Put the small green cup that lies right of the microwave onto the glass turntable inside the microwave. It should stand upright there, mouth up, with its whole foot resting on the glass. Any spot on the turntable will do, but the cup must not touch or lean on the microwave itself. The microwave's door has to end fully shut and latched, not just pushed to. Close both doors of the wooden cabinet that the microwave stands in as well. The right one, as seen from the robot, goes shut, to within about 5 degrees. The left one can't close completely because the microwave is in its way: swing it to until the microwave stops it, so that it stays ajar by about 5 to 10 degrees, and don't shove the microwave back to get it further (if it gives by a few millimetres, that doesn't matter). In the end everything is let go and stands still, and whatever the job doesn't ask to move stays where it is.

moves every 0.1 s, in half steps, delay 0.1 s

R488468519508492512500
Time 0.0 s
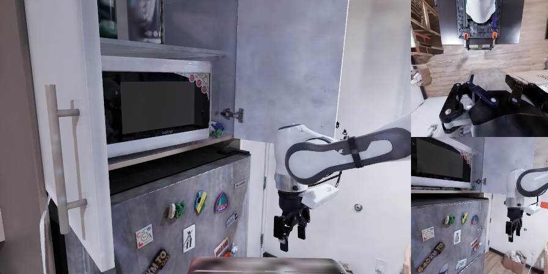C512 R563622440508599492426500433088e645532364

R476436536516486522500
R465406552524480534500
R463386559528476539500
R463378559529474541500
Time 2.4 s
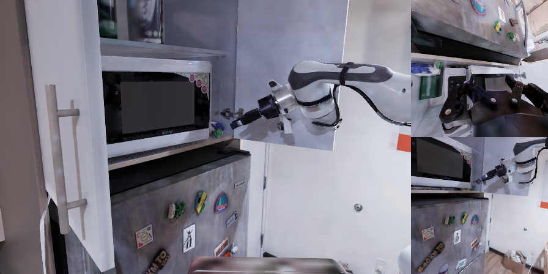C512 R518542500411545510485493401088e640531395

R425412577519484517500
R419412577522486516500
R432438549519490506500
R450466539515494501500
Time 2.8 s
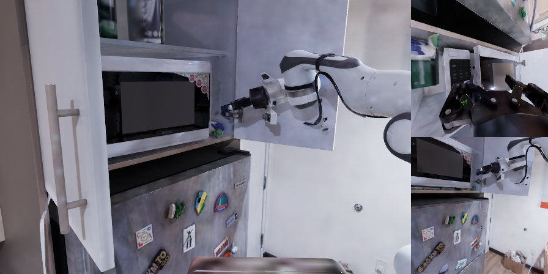C512 R509528511405530503495494400088e617531400

R469492528513498494500
R486494515509500495500
R498488507508498497500
R504484505
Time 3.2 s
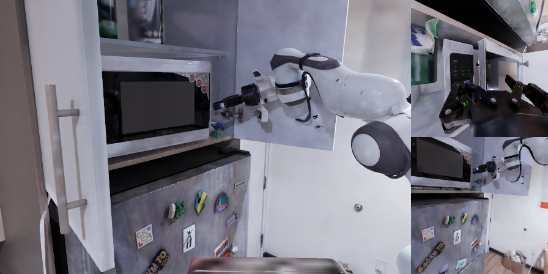C512 R503528515405531503496498400088e605533402

R505484502
R503488503
R499496503
R494500502
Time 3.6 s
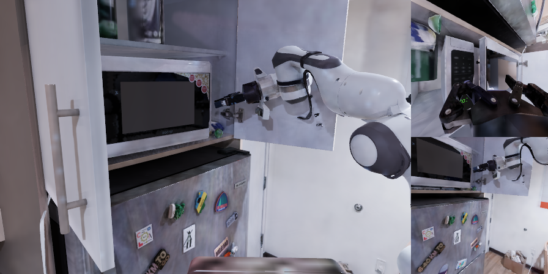C512 R505526515405531503497500400088e604534403

R494502502
hold
hold
hold
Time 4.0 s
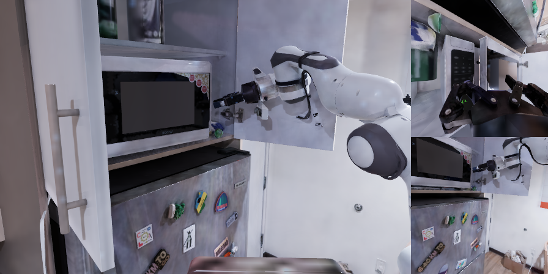C512 R504526515405532503497500400088e603534403

R504498499
R504498499
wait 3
R484494501
R465492508
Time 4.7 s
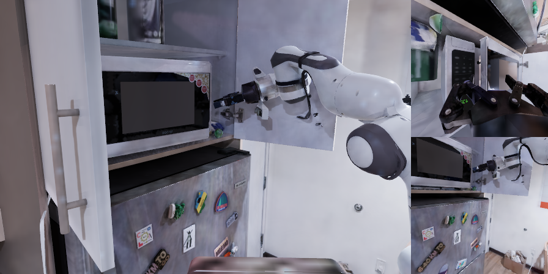C512 R504526515405531503497500400088e603534403

R448490514
R436496522
R434500523
R438502522496504495500
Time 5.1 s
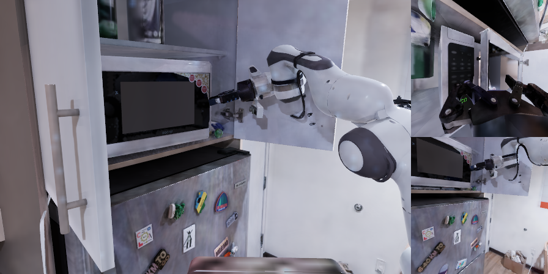C512 R498523516404529502499502400088e599536405

R450502509496504495500
R461500499497504497500
R465498485495504498500
R466494476496506499500
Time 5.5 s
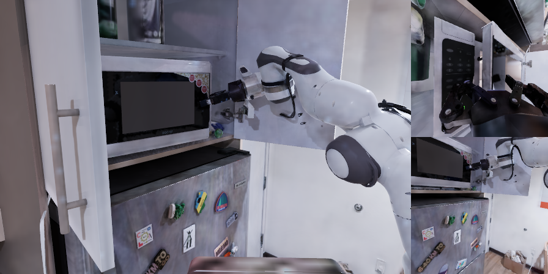C512 R491524516405531501499502400088e594539407

R481494462496508499500
R497496450497508497500
R522498435495508498500
R544500425493508498500
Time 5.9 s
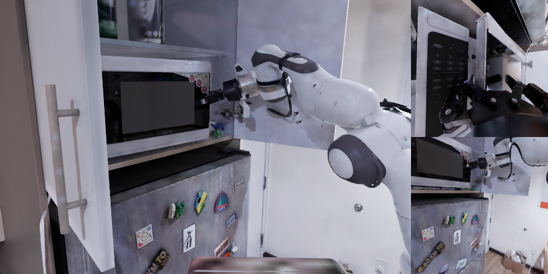C512 R487524512405532503498504400088e596537404

R558502416492506501500
R561506407490502501500
R561512396488500502500
R560514388489498504500
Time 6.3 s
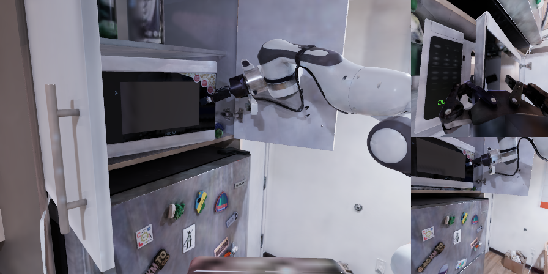C512 R494522504407536510491505400088e612531398

R551510391491496505500
R550508387493496505500
R550508387494498502500
R552512389497502499500
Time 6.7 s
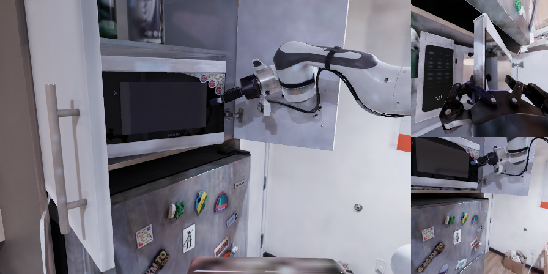C512 R502522493407536508491501400088e634530398

R537512413
R537512411499504498500
R536512409
R538514402499508496500
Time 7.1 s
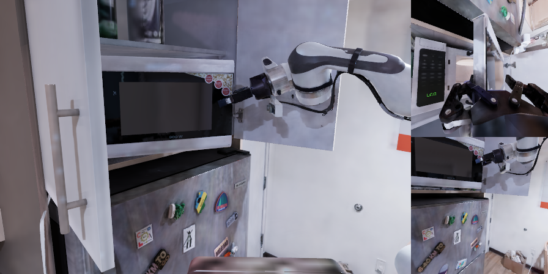C512 R508522481408537508491500400088e646532393

R531512419499506498500
R529512414501506497500
R528512410501506497500
R529514401501508496500
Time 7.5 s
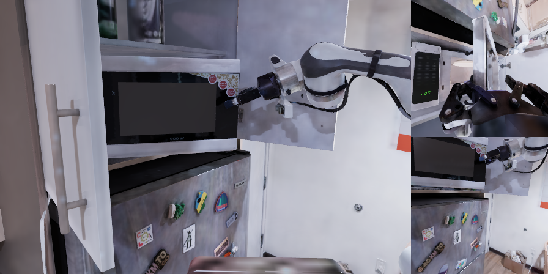C512 R512522470408539509490500401088e654534388

R523512420501508497500
R522512416501508497500
R521512414501508497500
R522512405501510496500
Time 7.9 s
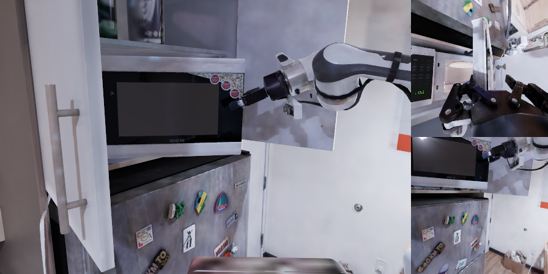C512 R515522458409541510489499401088e660536381

R518512424501508497500
R515510421503510497500
R513512417503510497500
R512512407503510497500
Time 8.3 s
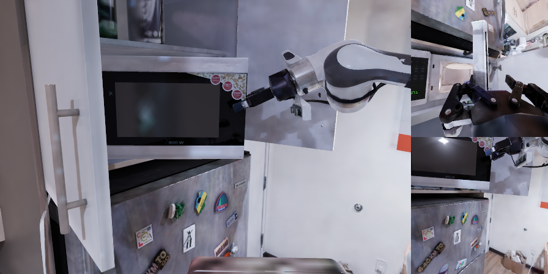C512 R516523446411543512487499401088e664538375

R510510426501508497500
R507510423501510497500
R505510422501510497500
R501510411502510495500
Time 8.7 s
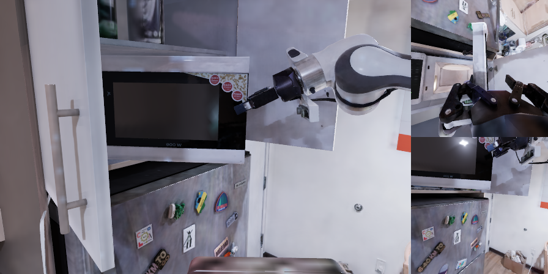C512 R516523435412545513485499401088e666540369

R501510430503508497500
R500510426503510497500
R496512423502510495500
R496512421502510495500
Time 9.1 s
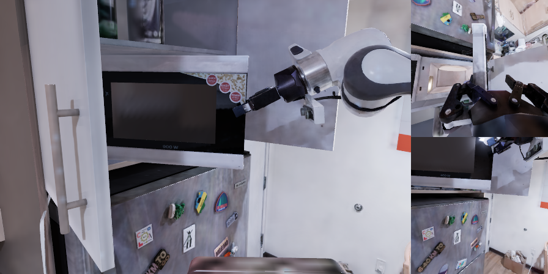C512 R515523423413546515483499402088e667542364

R491512412502510495500
R487510409502510493500
R491510427502510495500
R517508445502508495500
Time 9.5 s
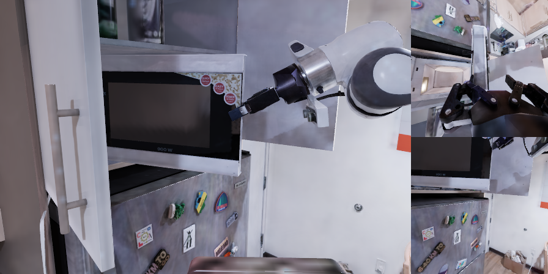C512 R512523410414548517480499402088e667543359

R539506461503508497500
R572504481501508497500
R595504492502508499500
R585506500502508499500
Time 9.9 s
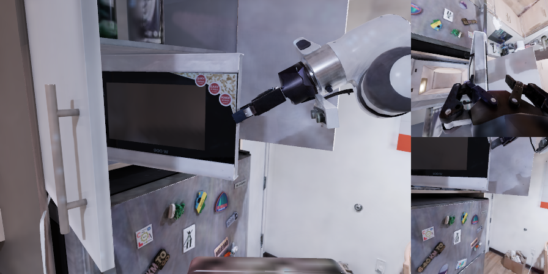C512 R515523404415550517479499402088e669546356

R581510527504510499466
R573512546504514499466
R561514555503514497469
R551514556503514497479
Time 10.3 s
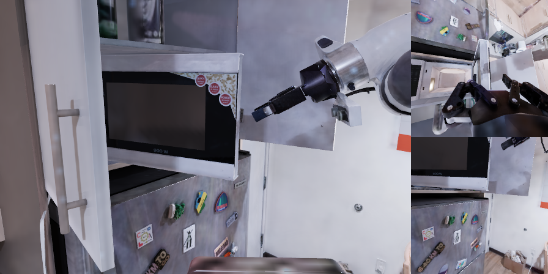C512 R526522407416550520476498403071e675551353

R541512551503512497488
R533512546503512497500
R528510539505510496500
R526510533505508496500
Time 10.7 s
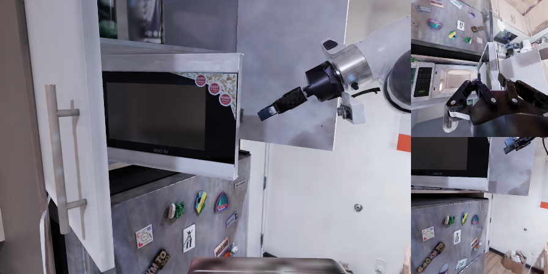C512 R531523414417551524471497404054e675552352

R523508528506506498500
R521508524506506498500
R521508522506506498500
R520508521508506497500
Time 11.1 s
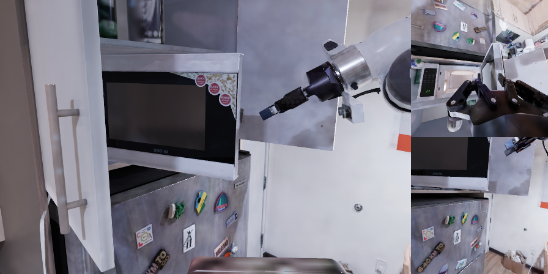C512 R532523418418551525469497405054e675552351

R520508521507506495500
R518508515507504495500
R516508509506502498500
R513506506506502498500
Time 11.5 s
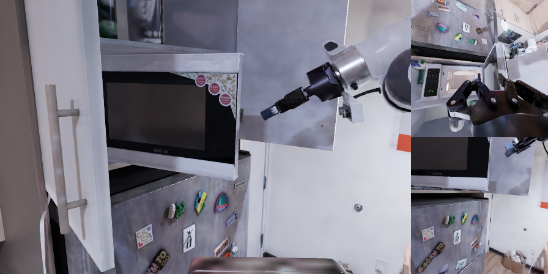C512 R534523421419551527467497406054e675552351

R512506504506502498500
R511506502506502498500
R511506502506502498500
R510506503
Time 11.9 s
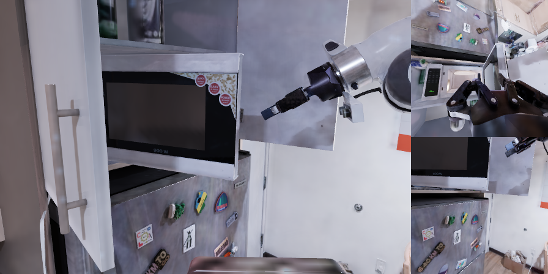C512 R534523421419551528466498406054e675553351

R507506502
R504504501
hold
hold
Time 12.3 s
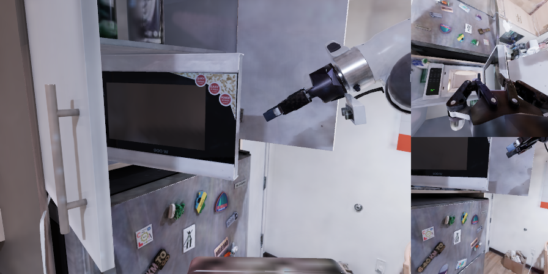C512 R535524421419552529466500406054e676554350

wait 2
R494498508504500499500e495494504
R486496528511500494500e482480508
R476492559523500486500e461460516
R460488599534500476500e435436525
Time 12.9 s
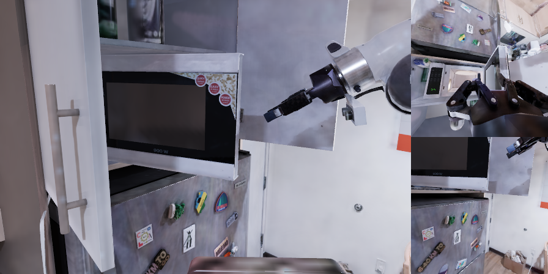C512 R536525422420552531466503406054e675553350

R441482639545500465500e404412540
R424478677553498456500e374394557
R411482711560494447500e349386576
R405492737564492440500e331388597
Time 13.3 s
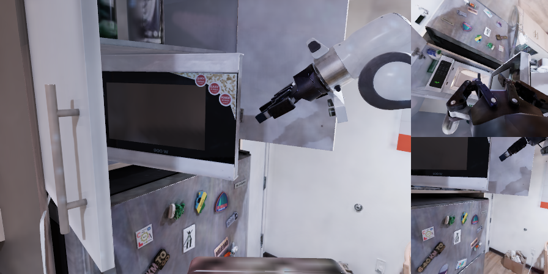C512 R533526440431557544468530410054e666545354

R404504758565488431500e318400614
R420500691546490450500e359430594
R424508696543488447500e358444604
R432518706547484439500e358460615
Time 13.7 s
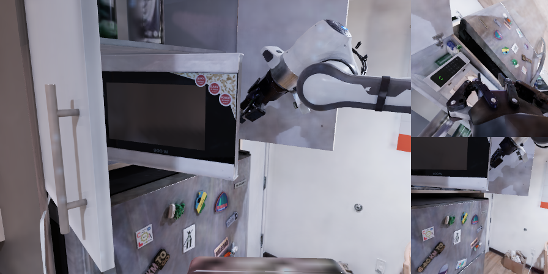C512 R524529473449562559486562423054e645532366

R441532730552482429500e353472630
R441550743548480426500e348486642
R443564738542478426500e352502647
R449566717536478432500e367514640
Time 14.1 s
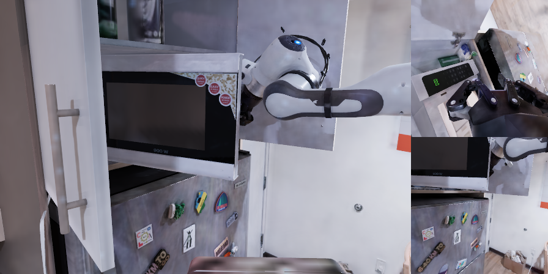C512 R522537503467563571517578439054e628528380

R454558683528480441500e387524624
R459542644522482454500e412526601
R460520597517486471500e436522573
R462500556512490485500e459516546
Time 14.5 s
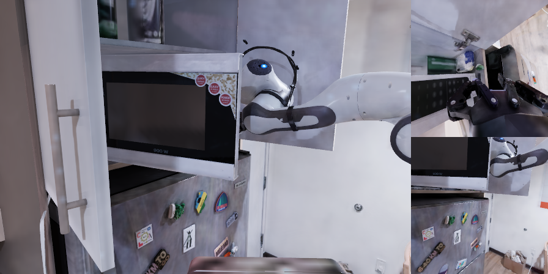C512 R520549530482562577546574451054e614530396

R464486525509492495500
R467482509506492500500
R469482502505494502500
R469488502503494503500
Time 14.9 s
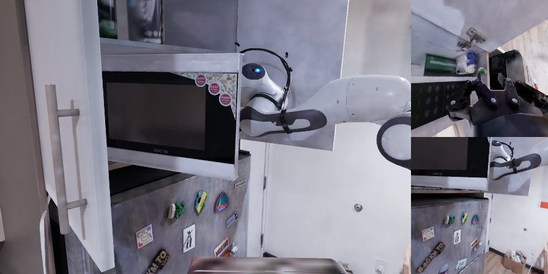C512 R520550535484560578551573454054e611531400

R471490502503494503500
R473494503
R480498505
R489500506
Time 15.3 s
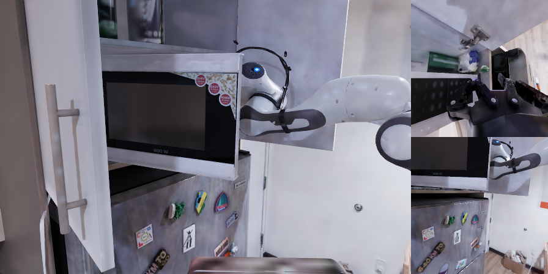C512 R517548534482559579551574456054e611531400

R495500504
hold
hold
hold
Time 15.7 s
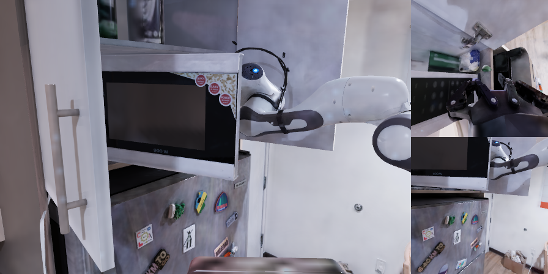C512 R516548535481559579551574457054e610532401

R501502496
R501502496
R501502496
R501502497
R501502497
R501502497
R501502497
R498516518491488503500
R496528537482478504500
R497524539487480505500
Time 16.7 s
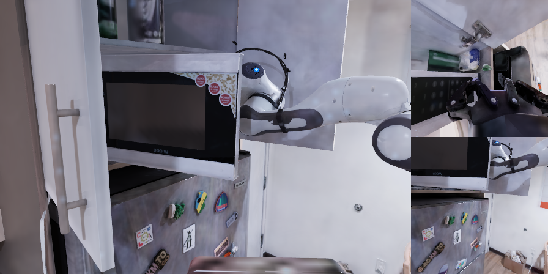C512 R515549535478561576552574456054e610532402

R495524553489482504500
R487524549491482503500
R482520540492484503500
R479518537496490501500
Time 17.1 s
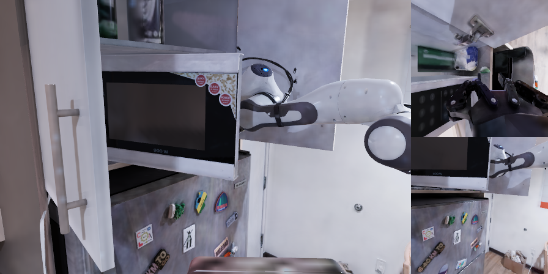C512 R516554541470566569554571456054e609533405

R478516533
R476514528
R480510522
R484508520
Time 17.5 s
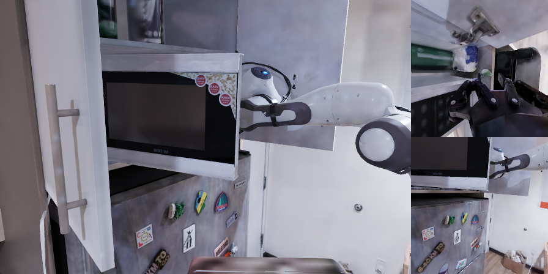C512 R515557545468567567556571456054e607535409

R486506520
R486508520
R486508520
R486508520
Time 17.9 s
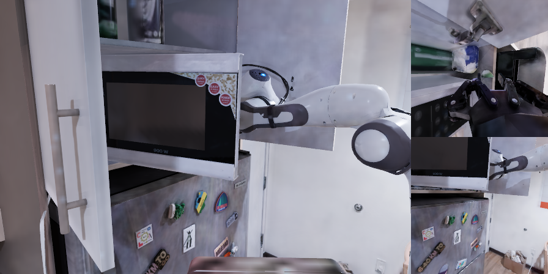C512 R514558546468567567556571456054e605536410

R486506515
R489502512
R491498510
R492498507
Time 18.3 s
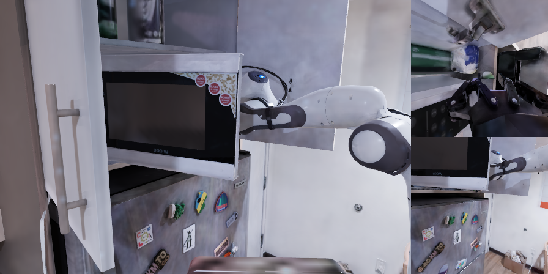C512 R513559548468567567556571456054e605537412

R492498507
R491498505
R493500505
R495500504
R497500503
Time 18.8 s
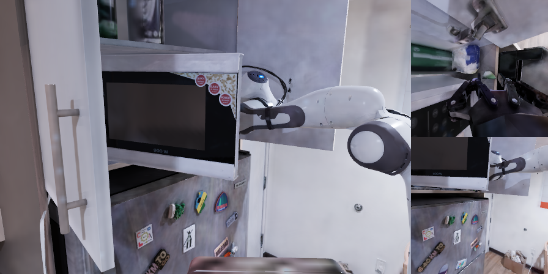C512 R512559548467567567556571457054e604537412

hold
hold
hold
hold
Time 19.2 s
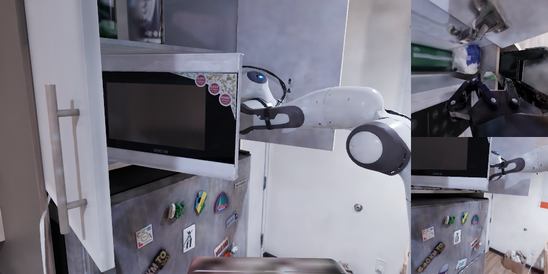C512 R512559549467566567555571457054e604537413

hold
R502500499500500500460
R502500499500500500460
R502500499500500500460
R498498501503500501460
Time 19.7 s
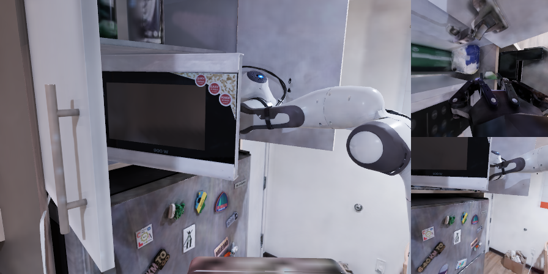C512 R512559548468567567556570456041e604537413

R498498501503500501460
R499498503503500501460
R499498503503500501460
R499498503
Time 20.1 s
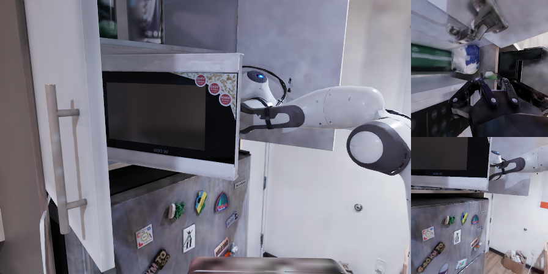C512 R512559548468567567556570456041e604537412

R499498503
R499498503
R498498501
R503478490
R510458480
R517438469
R523422458
R522442460
R522470467
